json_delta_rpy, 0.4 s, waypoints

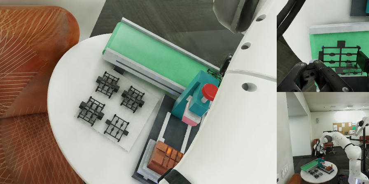R 463 -546 95, 2 -3 -100, 61 79 -1, 62. Camera 0 197 702, 52 -50 -69, -30 -86 40

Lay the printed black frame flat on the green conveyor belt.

{"arm": {"position": {"x": 4.2, "y": -2.8, "z": -28.8}, "rotation": {"roll": 1.4, "pitch": 1.5, "yaw": 2.5}, "grip": 0.24}}
